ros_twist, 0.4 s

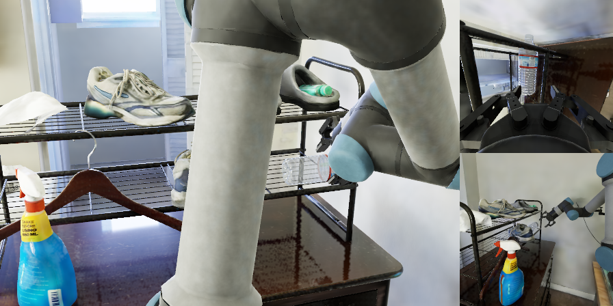R 583 -268 218, 72 6 -69, -68 -12 -72, 67. Camera -365 162 588, 92 -21 -32, -22 -98 0

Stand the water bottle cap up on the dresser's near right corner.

twist: {linear: {x: 0.002, y: -0.001, z: -0.008}, angular: {x: 0.04, y: 0.02, z: -0.03}}
gripper: {position: 0.067}
